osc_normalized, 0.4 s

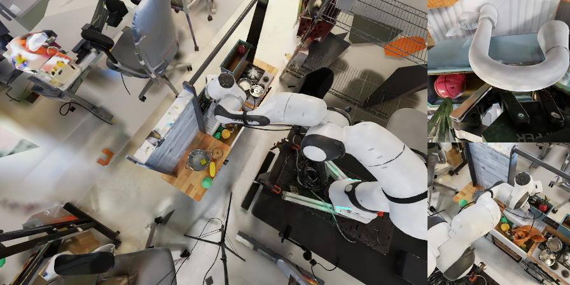R 878 -77 266, 40 -2 -92, 5 100 0, 38. Camera 558 315 1152, 14 -22 -96, -85 -53 0

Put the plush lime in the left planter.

[-0.044, 0.004, 0.272, -0.008, -0.129, 0.002, 0.14]
